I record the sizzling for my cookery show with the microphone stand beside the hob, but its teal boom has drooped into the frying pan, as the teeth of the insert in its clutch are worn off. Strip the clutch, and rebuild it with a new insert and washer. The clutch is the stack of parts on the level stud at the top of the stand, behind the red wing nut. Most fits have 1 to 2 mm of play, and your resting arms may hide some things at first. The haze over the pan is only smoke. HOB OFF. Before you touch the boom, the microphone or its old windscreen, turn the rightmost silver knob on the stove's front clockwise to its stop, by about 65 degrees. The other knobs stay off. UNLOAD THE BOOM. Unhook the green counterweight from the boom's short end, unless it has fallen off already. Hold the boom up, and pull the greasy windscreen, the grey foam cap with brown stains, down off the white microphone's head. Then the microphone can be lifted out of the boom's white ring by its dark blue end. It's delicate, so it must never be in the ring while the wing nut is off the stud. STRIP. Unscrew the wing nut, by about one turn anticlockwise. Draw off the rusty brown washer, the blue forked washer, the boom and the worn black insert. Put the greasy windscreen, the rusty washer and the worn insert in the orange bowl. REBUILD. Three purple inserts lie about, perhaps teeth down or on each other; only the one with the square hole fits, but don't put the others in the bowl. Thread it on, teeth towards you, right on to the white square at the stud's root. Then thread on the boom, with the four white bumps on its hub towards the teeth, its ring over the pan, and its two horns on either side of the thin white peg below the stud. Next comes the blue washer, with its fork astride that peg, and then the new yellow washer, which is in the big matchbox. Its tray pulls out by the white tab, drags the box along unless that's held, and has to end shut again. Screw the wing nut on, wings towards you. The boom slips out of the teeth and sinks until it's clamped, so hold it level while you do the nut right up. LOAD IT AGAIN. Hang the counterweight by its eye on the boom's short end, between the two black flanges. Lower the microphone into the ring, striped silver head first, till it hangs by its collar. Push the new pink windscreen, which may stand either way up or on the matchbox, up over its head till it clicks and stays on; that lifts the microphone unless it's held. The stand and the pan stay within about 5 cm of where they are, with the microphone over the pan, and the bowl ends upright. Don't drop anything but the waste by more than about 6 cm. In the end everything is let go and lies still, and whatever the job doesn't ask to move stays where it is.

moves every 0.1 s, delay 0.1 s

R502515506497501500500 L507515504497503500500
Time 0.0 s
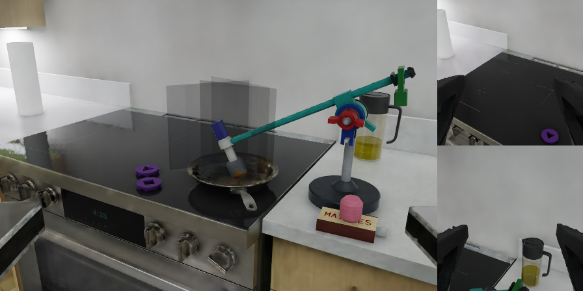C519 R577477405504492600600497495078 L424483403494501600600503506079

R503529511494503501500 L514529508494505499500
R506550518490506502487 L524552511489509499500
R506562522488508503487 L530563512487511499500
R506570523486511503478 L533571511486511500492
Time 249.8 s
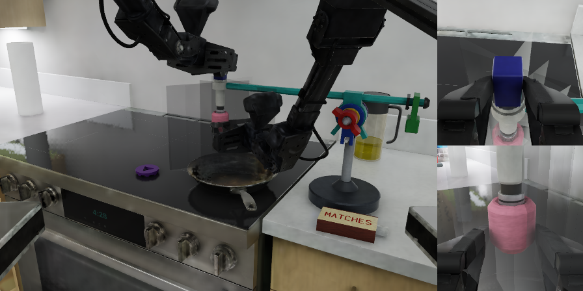C519 R497562474446489584584500554039 L498532475541527587591500458024

R501497499
R500494499
R501492500
R499492500
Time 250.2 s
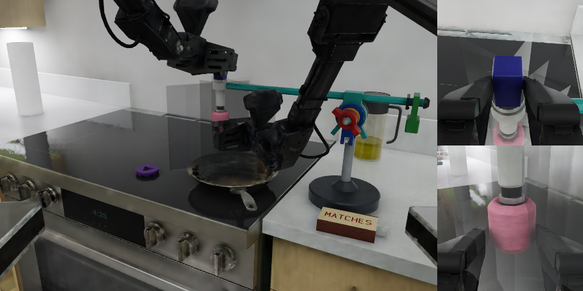C519 R497561474447489584584500554039 L498532475541526587591500458024

R499493499
R501495499
R501495499
R499495499
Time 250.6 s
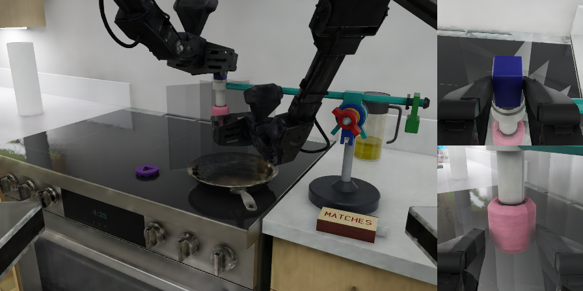C519 R497558474447489584584500554039 L498532475541526587591500458024

R499496499
R499497499
R500497499
R501495500
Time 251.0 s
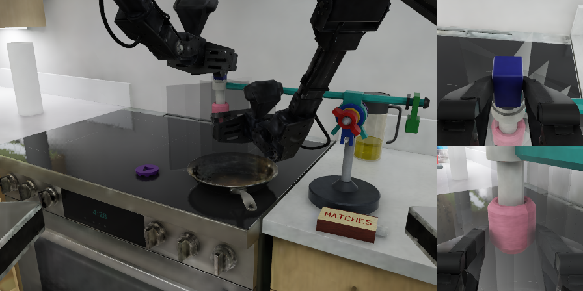C519 R497557474447490584584500554039 L498532475541526587591500458024

R500493500
R499491499
R500492500
R500491500
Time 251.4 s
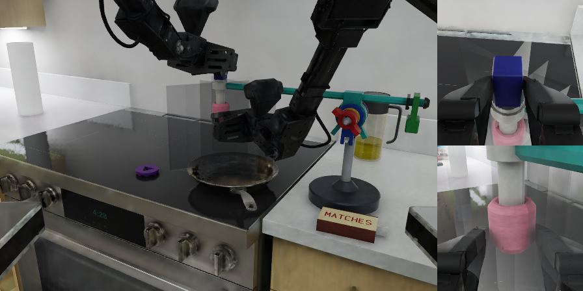C519 R497557474446491584584500554039 L499532475541526587591500458024

R499491501
R499491501
R499491501
R499491501
R499491501
R498493501
R500500500500500500490
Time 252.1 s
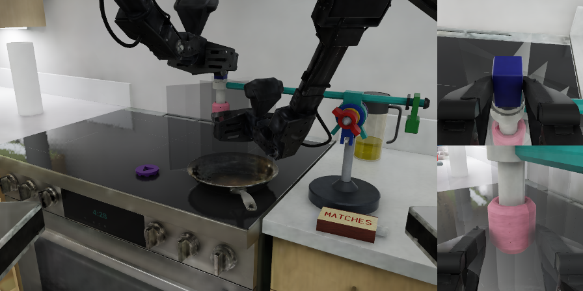C519 R497557474447491584584500554039 L499531475541526587591500457024

L499502500
hold
L499503500
R501501500500500500524 L499501500500500500524
R500501500500500500524 L500501500500500500524
R500504499499500500517 L500502500500500500517
R501513498 L501502499
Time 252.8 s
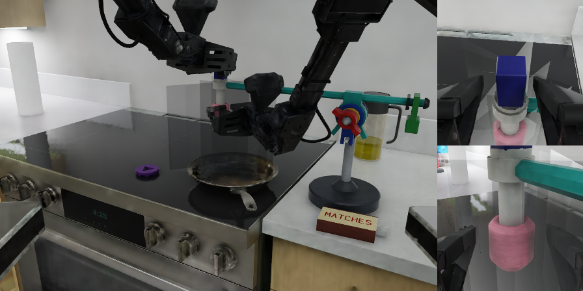C519 R497553474447488584584500554062 L498532475541526587591500458046

R500513497 L503500499
R501513498 L502499499
R501511498
R501511498 L501498499
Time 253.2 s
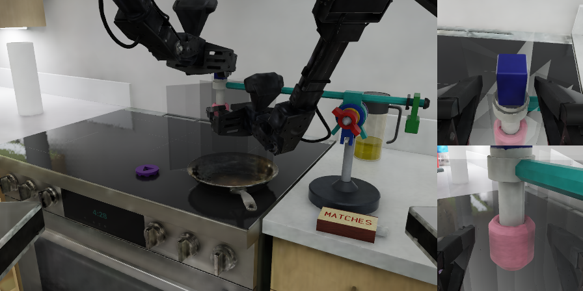C519 R497554474446489584584500554062 L498532475541526587591500458046

R501509498
R501505499
R501502500
R508503487 L494496486
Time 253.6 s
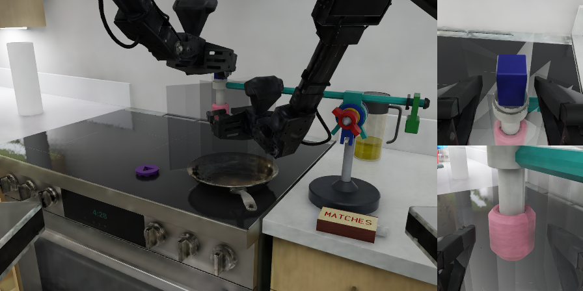C519 R497556474446490584584501554062 L498532475541526587591500458046

R516504475 L488492474
R522501466 L484483465
R527493464 L482478461
R525490470503501500500 L484480464
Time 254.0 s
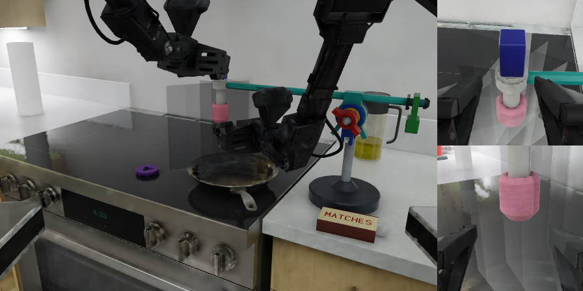C519 R502561462445493583583502555062 L493530464541528587591500458046

R523491475503501500500 L486484470
R517490488 L492489482
R510491496 L497493492
R506491502 L500496497
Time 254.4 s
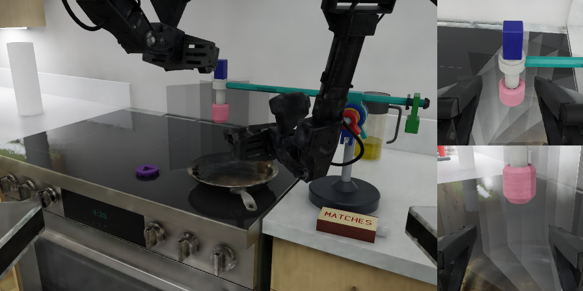C519 R507560455445492583583502555062 L489527457541527587591500458046

R505491503 L500498498
R504490503 L501496499
R505491503 L501496500
R504493503 L500497500
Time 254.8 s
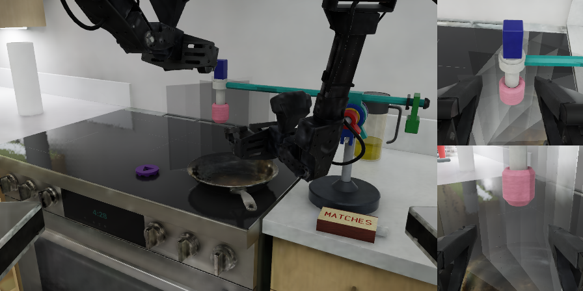C519 R508559455445491583584501555062 L489527457541527587591500458046

R503496502 L501498500
hold
hold
hold
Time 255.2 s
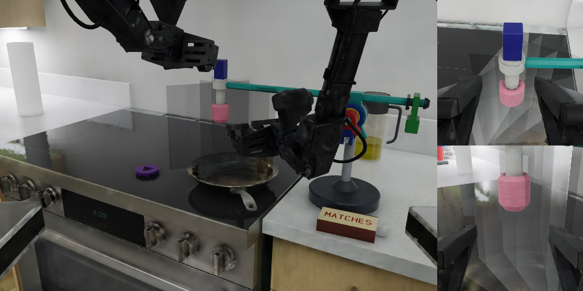C519 R508558456446490584584501554062 L489526457541526587591500458046

hold
hold
hold
hold
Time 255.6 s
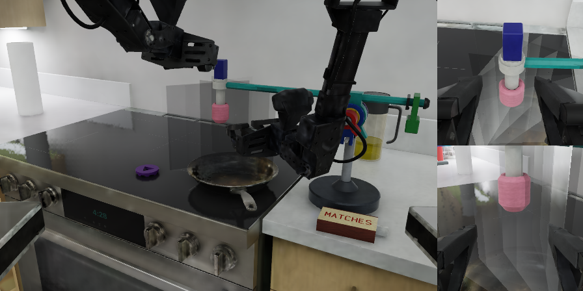C519 R508558456446490584584501554062 L489526457541526587591500458046

hold
hold
hold
hold
